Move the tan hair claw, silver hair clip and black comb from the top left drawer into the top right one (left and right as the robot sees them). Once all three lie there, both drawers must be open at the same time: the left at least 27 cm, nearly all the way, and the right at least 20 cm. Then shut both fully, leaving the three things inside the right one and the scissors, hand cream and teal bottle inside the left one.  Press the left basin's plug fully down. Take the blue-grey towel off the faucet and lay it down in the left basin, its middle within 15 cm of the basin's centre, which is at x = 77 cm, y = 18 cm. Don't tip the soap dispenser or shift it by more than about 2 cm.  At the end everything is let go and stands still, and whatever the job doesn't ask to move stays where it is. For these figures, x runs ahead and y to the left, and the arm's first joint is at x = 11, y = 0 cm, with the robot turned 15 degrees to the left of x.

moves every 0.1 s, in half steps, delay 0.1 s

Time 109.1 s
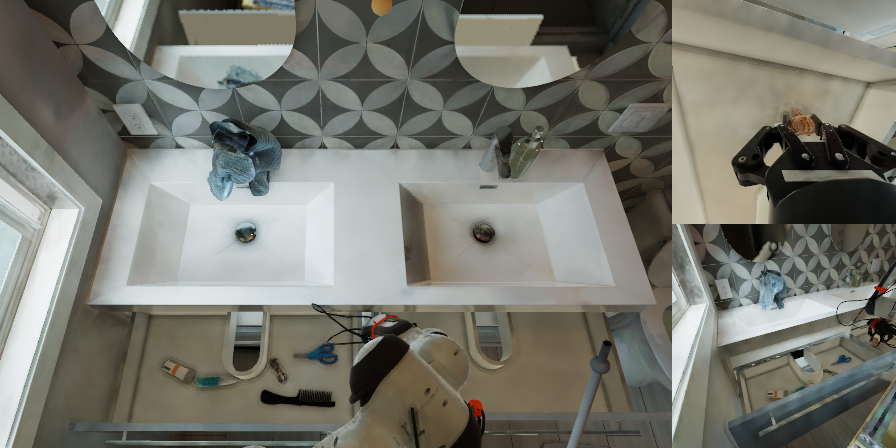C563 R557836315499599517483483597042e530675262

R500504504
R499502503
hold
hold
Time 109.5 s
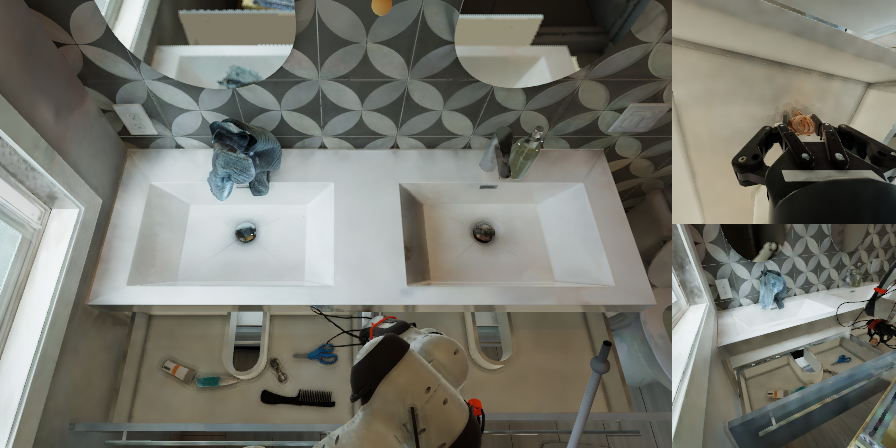C563 R557836315500598517482483597042e530676263

hold
hold
hold
hold
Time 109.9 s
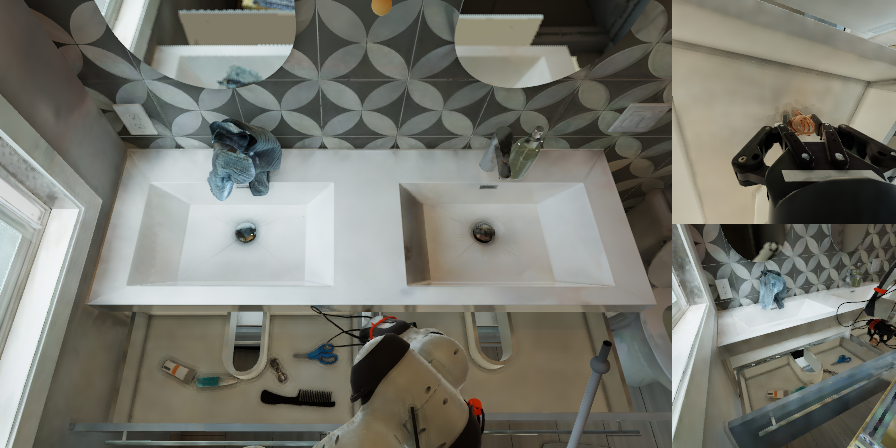C563 R557836315500598517483483597042e530676263

R500498500501500502514
R500498500501500502514
R500498500501500502514
R500500500501500502508
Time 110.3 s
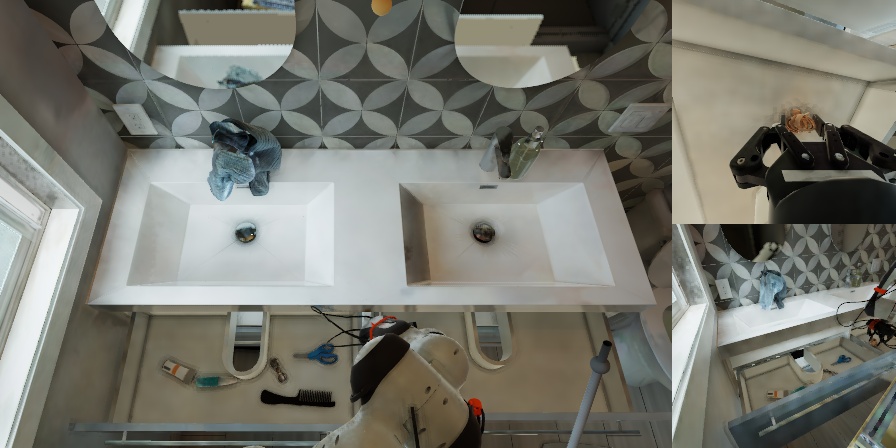C563 R558836315501598518483483597056e530676263

R499500498
hold
hold
hold
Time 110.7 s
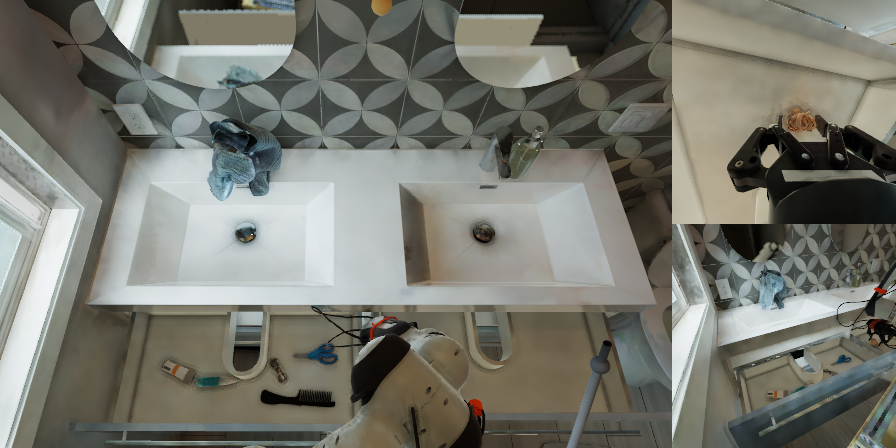C563 R558836315501598518483483597056e530676262

R494500502
R494500502
R494500501
R496474495
